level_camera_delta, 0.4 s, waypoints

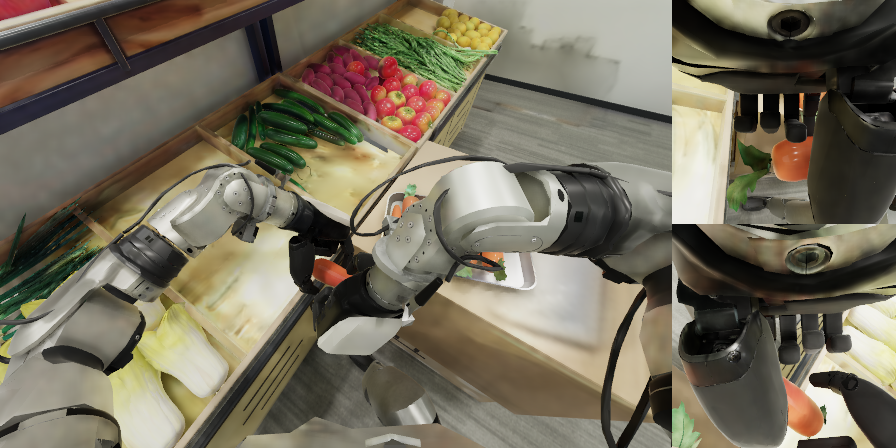R 9 385 158, -11 74 67, -19 64 -74, 25, tips -28 87 182, -24 127 190, -32 92 126, -46 99 117, -68 102 119. L -28 403 174, 35 64 -69, -73 -28 -63, 52, tips -65 -74 180, -68 -141 188, -57 -90 120, -70 -97 107, -91 -102 104. Camera 830, -3 81 58, 100 4 0

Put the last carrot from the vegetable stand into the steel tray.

R505501493500500500475t500500500i500500500 L498493508500500499507t500500500i500500500m500500500r500500500
